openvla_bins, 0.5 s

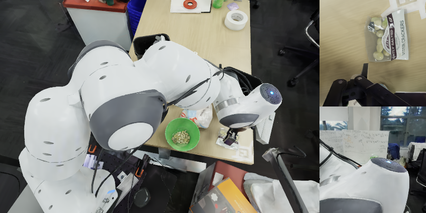R 303 115 829, -2 44 90, -45 80 -40, 89. Camera 885, -1 -44 -90

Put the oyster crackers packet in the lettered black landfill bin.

129 131 130 127 127 126 255
